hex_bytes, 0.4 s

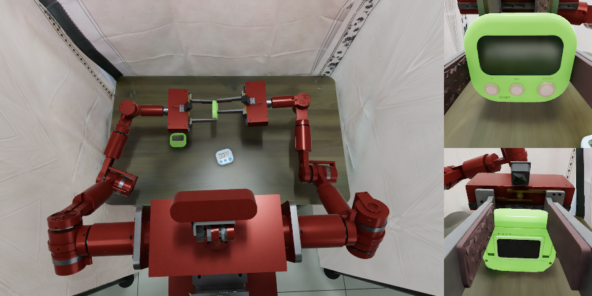R -13 986 477, -100 8 -4, -4 0 100, 38. L -42 1021 474, 99 10 4, 4 0 -100, 68. Camera 1202, -1 95 30, 100 1 0

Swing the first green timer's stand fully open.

8447FC7DA8008008009978008008008008008006C8
